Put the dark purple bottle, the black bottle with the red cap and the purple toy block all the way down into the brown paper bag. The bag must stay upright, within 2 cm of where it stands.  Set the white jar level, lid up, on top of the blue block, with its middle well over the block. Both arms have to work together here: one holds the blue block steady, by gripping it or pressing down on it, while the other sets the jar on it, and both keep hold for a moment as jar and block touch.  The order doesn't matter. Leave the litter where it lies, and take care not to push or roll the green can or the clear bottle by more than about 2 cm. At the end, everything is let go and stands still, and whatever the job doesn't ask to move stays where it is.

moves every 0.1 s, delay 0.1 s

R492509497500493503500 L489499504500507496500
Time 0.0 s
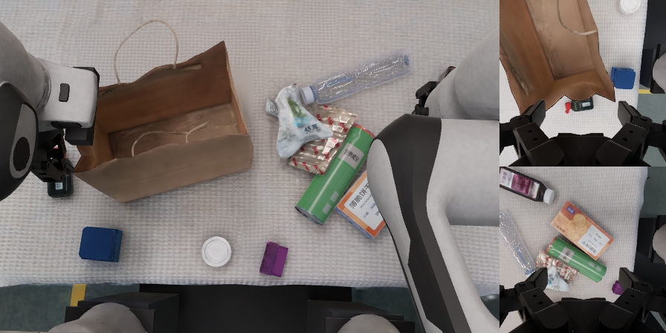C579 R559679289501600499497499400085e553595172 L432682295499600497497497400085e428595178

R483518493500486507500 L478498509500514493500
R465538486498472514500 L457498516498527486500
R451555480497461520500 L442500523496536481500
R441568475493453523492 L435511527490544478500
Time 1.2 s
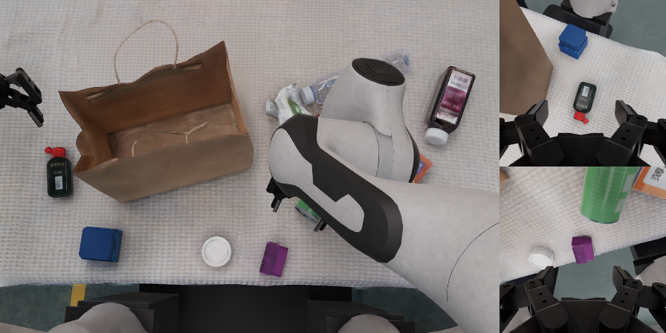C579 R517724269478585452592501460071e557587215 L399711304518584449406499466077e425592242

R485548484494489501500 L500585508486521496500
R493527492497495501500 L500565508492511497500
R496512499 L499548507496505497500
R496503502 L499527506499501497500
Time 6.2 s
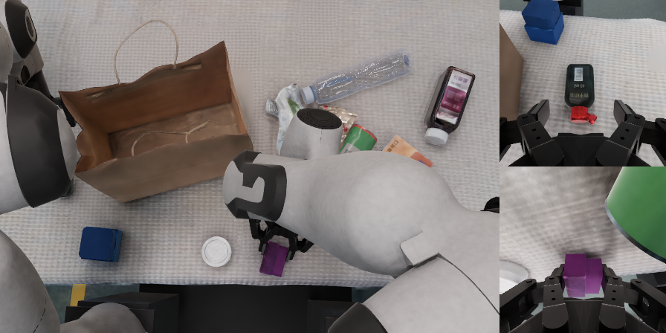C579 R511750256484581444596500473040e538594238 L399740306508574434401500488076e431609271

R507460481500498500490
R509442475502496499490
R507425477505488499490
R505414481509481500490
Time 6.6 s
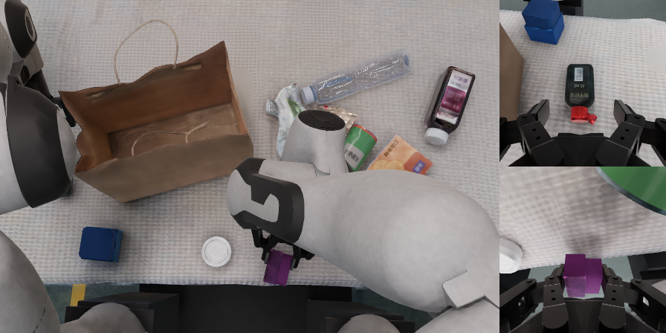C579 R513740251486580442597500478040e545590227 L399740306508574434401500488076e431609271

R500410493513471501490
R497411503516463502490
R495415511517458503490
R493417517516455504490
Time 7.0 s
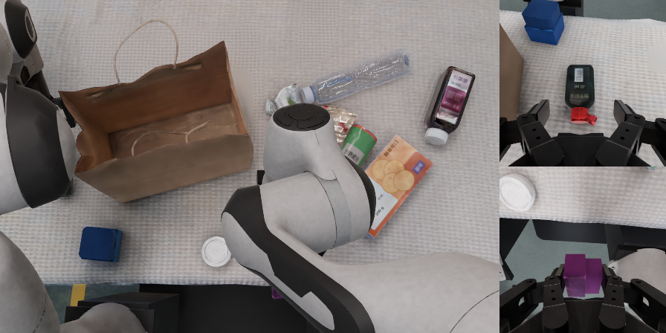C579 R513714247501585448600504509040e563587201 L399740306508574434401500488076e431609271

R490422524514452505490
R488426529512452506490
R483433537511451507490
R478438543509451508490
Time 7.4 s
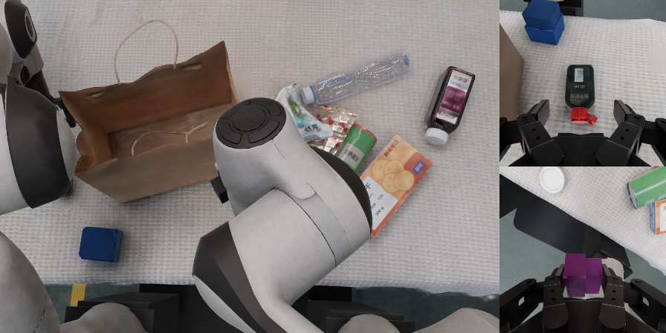C579 R510690253515593466583507555040e574591189 L399740306508574434401500488076e431609271

R471447553508451509490
R466454561506452509490
R459467572503454508490
R452480582502456507490
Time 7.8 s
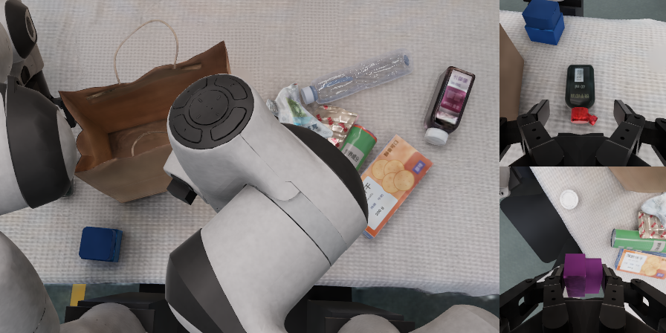C579 R502673265515598484545508589040e576591191 L399740306508574434401500488076e431609271

R445493590500459506490
R441501594499461505490
R443505590499465504490
R446506585498468503490
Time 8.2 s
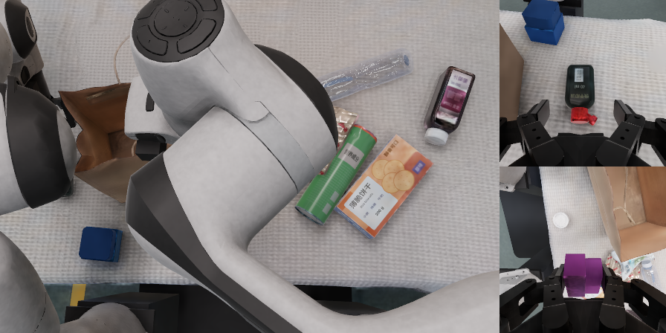C579 R490667287508599491502508600040e566588204 L399740306508574434401500488076e431609271

R455506566498475502490
R466505544498485501490
R477504526499492500490
R484503514499496500490
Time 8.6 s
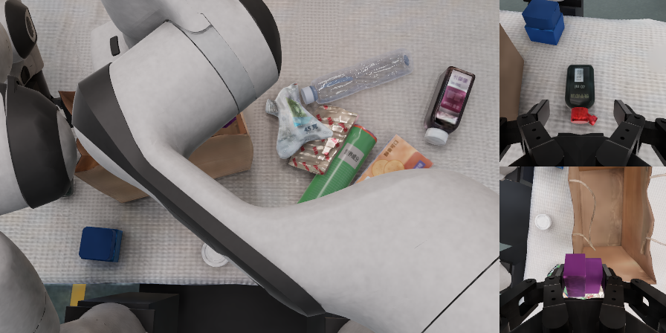C579 R481668304507599492479509597040e553587216 L399740306508574434401500488076e431609271

R489503508
R491503507
R492504506
R493504506
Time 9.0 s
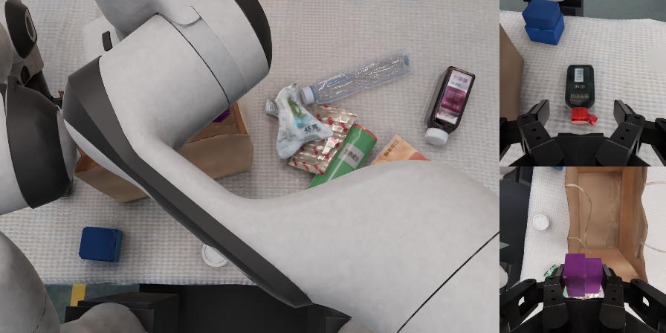C579 R479668305507599493477509597040e551587218 L399740306508574434401500488076e431609271

R494505506
R496504505
R498502503
hold
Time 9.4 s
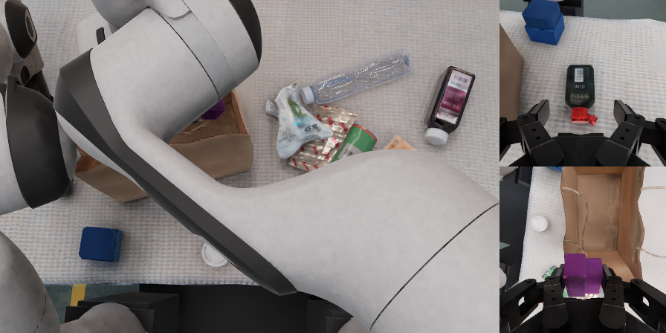C579 R477669306507599492476510597040e548587219 L399740306508574434401500488076e431609271

R502498499
R503497498
R503498498
R503498498
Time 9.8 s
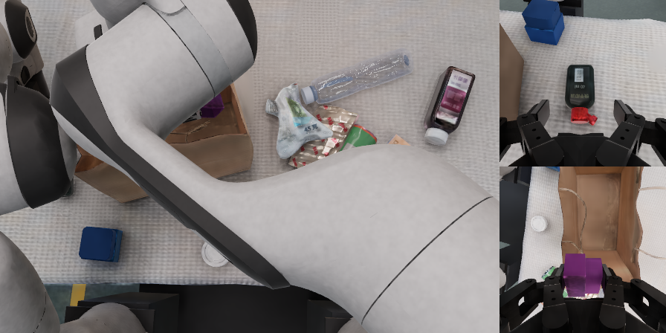C579 R477669307508599492476510597040e548588220 L399740306508574434401500488076e431609271

R502499498
R502499498
R502499498
R501499497
R501499497
R501499497
R501500497
R501501498
R501501498
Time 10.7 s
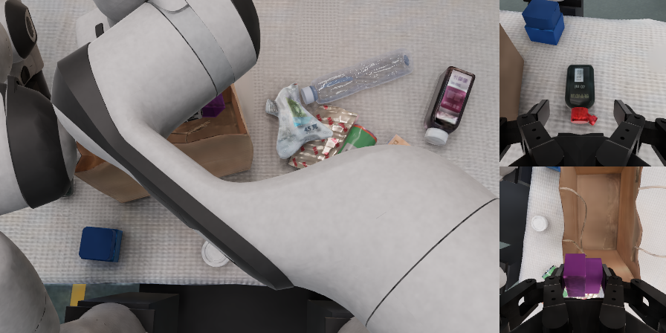C579 R478668307507599492476510597040e548588220 L399740306508574434401500488076e431609271

R500502498
hold
hold
hold
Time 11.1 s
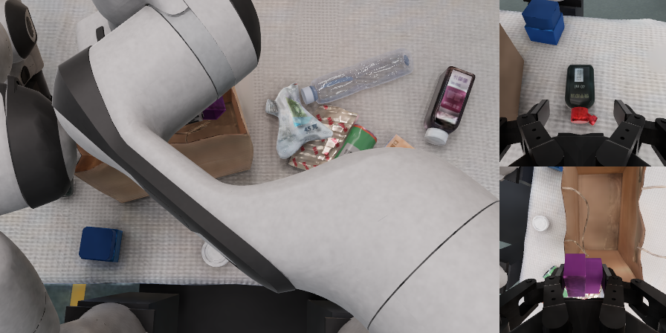C579 R478669306508599491476510597040e548587219 L399740306508574434401500488076e431609271

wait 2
R500510502499500502490
R499521503498500504490
R500541504496499504490
R501557506494498502490
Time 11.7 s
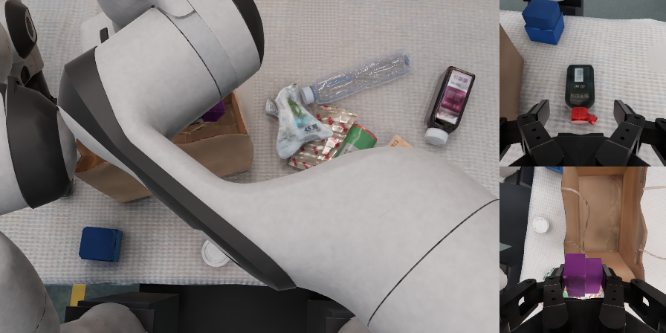C579 R478671306505599490476511596040e548588220 L399740306508574434401500488076e431609271

R501569507494497499490
R500576510494497496490
R498579510496498495490 Le493498498
R497579510498499494490 Le493498498
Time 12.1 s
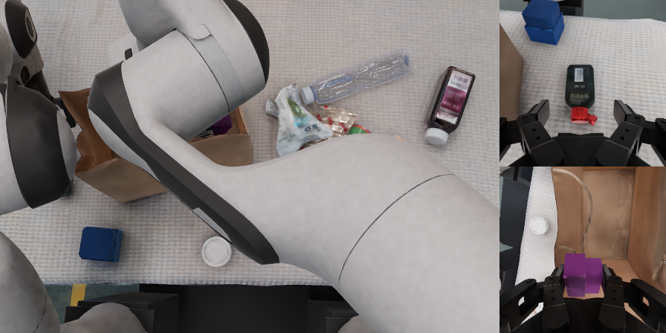C579 R480689305505599485474516595040e544589223 L399740306508574434401500488076e431609271

R497578509499499495490 L502508494
R498576508499499495490 L503514488
R498575507499499497490 L504522481500501501500
R498575507 L504526476
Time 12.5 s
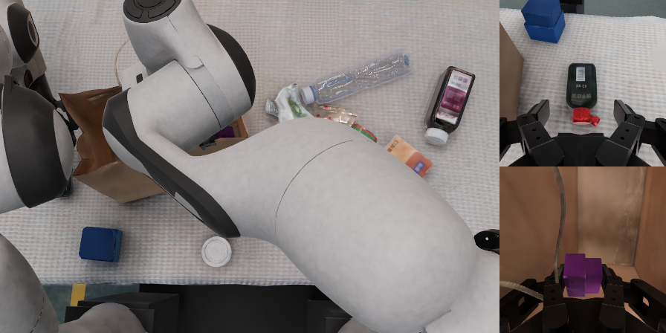C579 R480711306510598483474519595040e536592231 L400742305508575434401500488076e430609271

R498568507 L503524477
R498561507 L502521480e491502502
R497550506 L500513488e490502501
R495542506 L498507495
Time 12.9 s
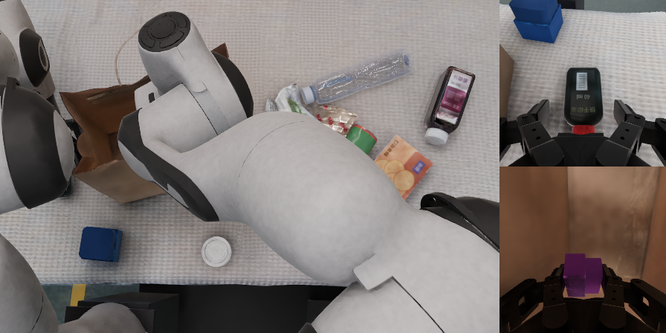C579 R481728306511598483475519595040e529596237 L402749298507575434401500489076e430609271

R495532506 L497503500
R495526506 L497501501
R495519506 L497500502
R495513506 L498500501
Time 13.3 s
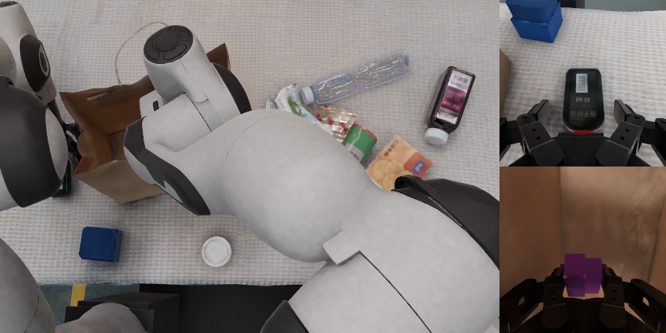C579 R481737306511598483475520595040e525599241 L402750297508575434401500489076e428609271

R495510506501499500514 L498500502
R495509506501499500511 L498500502
R496509506500499500511 L498499502
R496509505500499499506 L499499502
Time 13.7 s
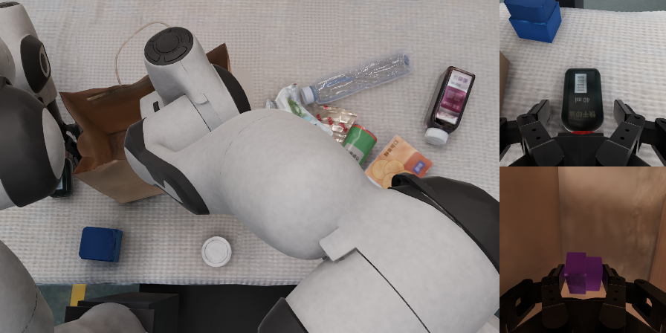C579 R481738307511598483475519595045e525600242 L401751297507575434401499489076e428609271

R496508505 L499499502
R496507505
R496504505
R497502503
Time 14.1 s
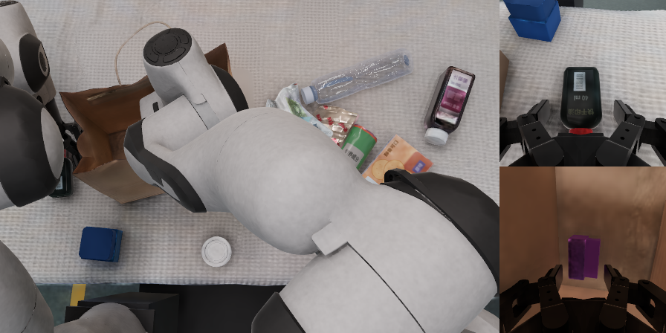C579 R480740307512598483474519595051e523601243 L401750297507575434401499489076e428609271

R499499502
R500498500
R501497498
R501498498
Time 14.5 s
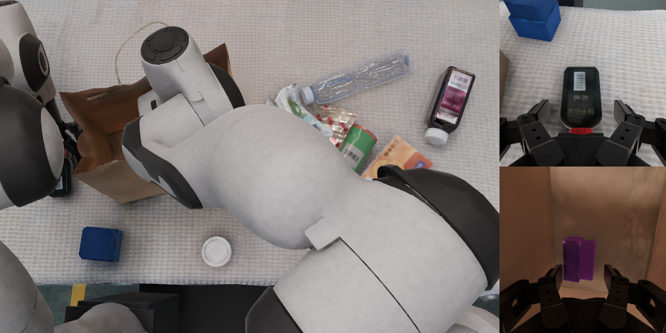C579 R479741309512598483474519595051e522602244 L401750297507575434401499489076e428609271

R501498498
R501498498
R501498498
R502498498
R502498498
R502498498
R502498498
R502498498
R502498499
R502498499
R501498499
R501498499
R501486499 L500501500500500500460
R501474499 L500501500500500500460
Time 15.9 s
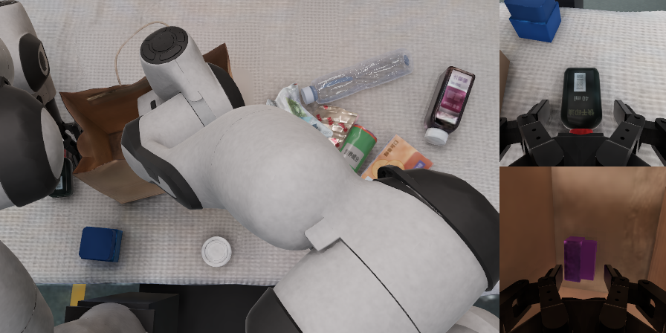C579 R480741308512598483474520595051e523602243 L401750297507575434401499489075e428609271

R501452499 L500501500500500500460
R501435500 L500501500500500500460
R502422501501500500500 L500501500500500500460
R502417502502501501500 L500501500500500500460
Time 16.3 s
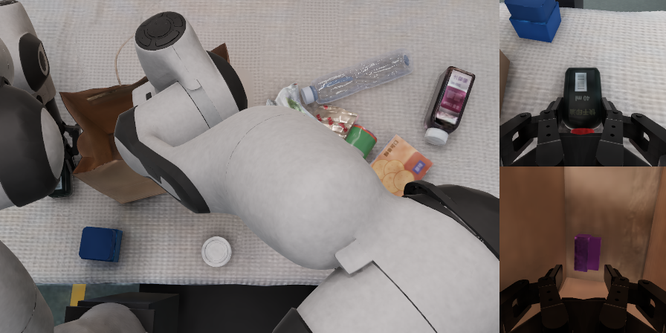C579 R479728307511598481473521594051e528597239 L401750297507575434401499489042e428609271

R503416503503501501500 L500489500500500500460
R503419505503501501500 L500478500
R504416506503502502500 L500454500501499500490e494474469
R504413507502502502500 L500432500502497500490e493464453
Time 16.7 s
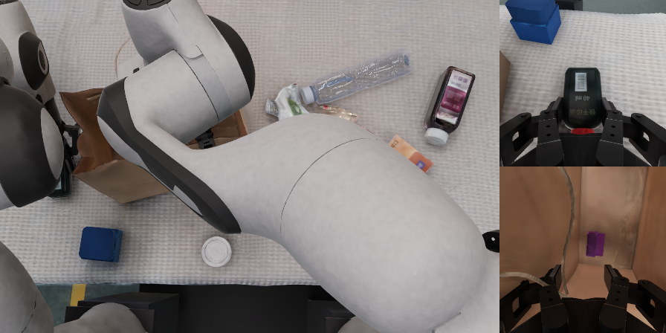C579 R479705306508598481472520594051e537591230 L401749297507574433401499489042e428609271

R517416510503514501506 L500413500506490501490
R530420512503526500506 L500403500510484502490
R554448515504545498517 L498399497515475505490
R572473516504558497511 L498400493517468507490
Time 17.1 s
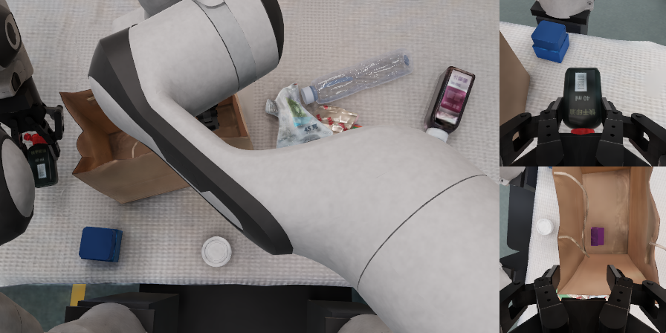C579 R484676307502598482485518597057e548588221 L400726300511576436402496479042e425599256

R585500516505566496520 L499402489518463510490
R592517513505568496509 L502405487518461511490
R593528512507565496515 L510408488518459513490
R591532511508562496506 L516411490517458515490
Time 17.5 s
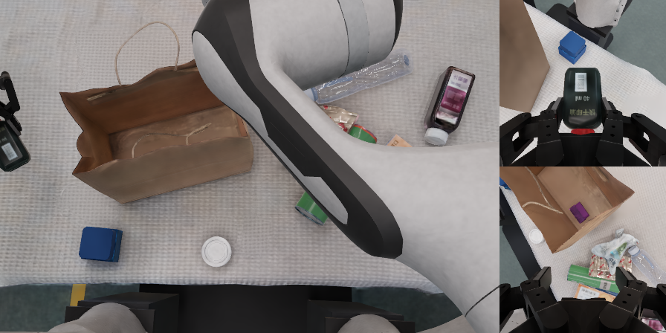C579 R509673312494599485548516587077e558587212 L396696301520587455418490443042e423589230

R589536511508555496508 L533420492514457517490
R587539511508549495500 L548429494511457519490
R585543512507544495500 L569450497508460519490
R583545513506541495500 L583468499505463519490
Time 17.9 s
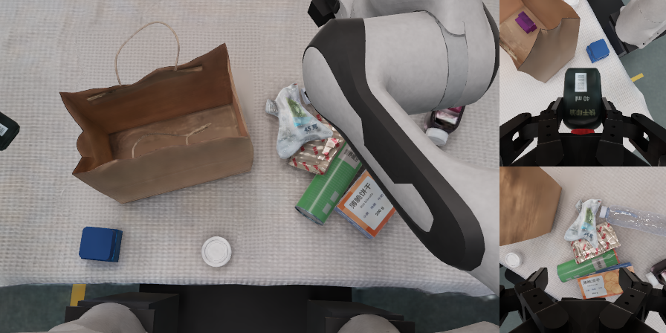C579 R536683315491599494587511548085e563587205 L404670301518596477455487412042e424587204

R583546514505539495500 L592489501503468516490
R584547516505538494500 L595502504502471513490
R585549518504537493500 L596510507501473509490
R586552520502537493500 L595511508501474508490
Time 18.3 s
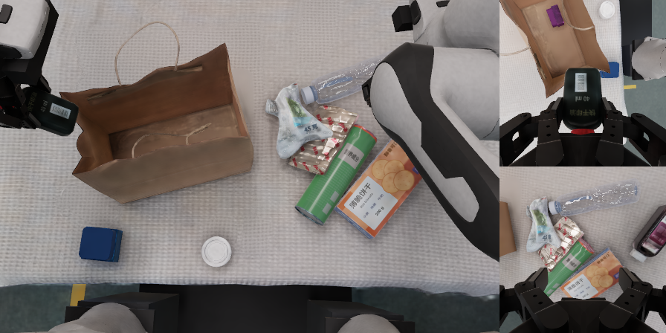C579 R561696316491600502599508512085e564587205 L430663302503598483491483402042e431589194

R586555521501536492500 L590510509500476506490
R585557522500535492500 L585509511499478505490
R570564521500529493500 L567506512498483502490
R556569520499524494500 L551504513497488499490
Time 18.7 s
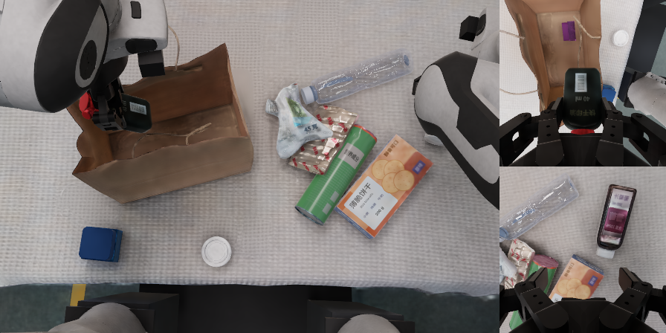C579 R585710318496600506597505477085e563587215 L455665302494598483518485403042e435589196

R536560519499516495500 L532503511498493496490
R522551517499509495500 L520502508498496495490
R513532516500505496500 L514501504498497494490
R509517515500502497500 L512501502499498494490
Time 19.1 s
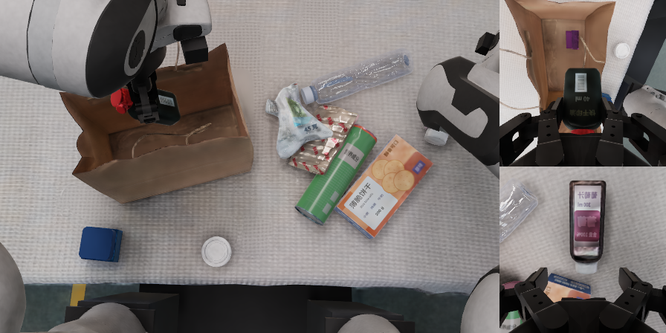C579 R595726319500600505592502462085e561590231 L462666305492598482525485404042e436588201

R507507514 L512500501499499494490
R506503514 L512500501499499494490
R505503512 L509500501499499495490
R505504510 L506501502499500497490
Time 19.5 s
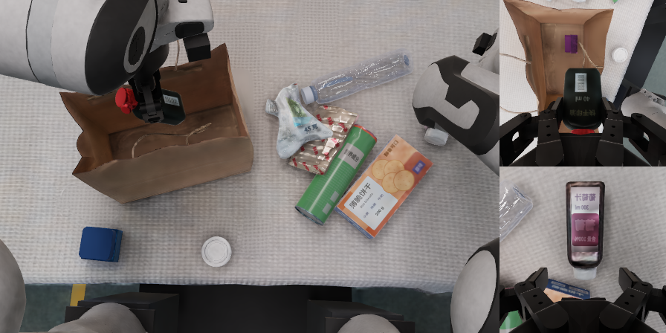C579 R596728320501600504592501461085e561591235 L464666305495598481526483405042e436588201

R505506509 L503501502
R505506506 L502501501
R504506504
R503503502
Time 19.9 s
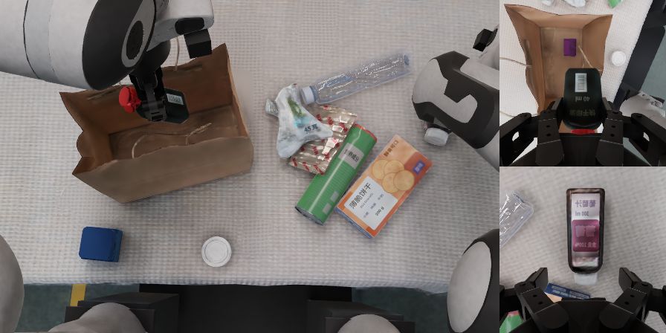C579 R596729322502600505592500461085e560592236 L465666305497598481526482405042e436588202

hold
hold
R499497500
R499497499
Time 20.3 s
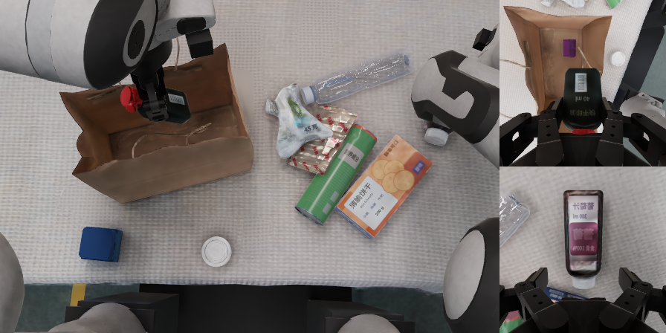C579 R597730323503600504592499460085e560592238 L466666305498598480526482405042e436588202

R499498499
R499498498
R499498498
R499498498
R498498498
R498498498
R500509498 L499511499
R501520498 L498522498
R502533498 L497543497
R504545499 L497562496
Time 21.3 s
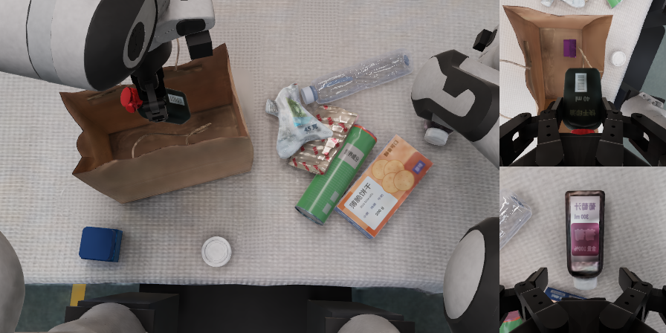C579 R597731323501600506592501461085e560593239 L465668305498598481526482405042e436588203

R505547500 L497575495500501500490
R505545501 L498580494
R505533503 L500581495
R504520505 L501579496
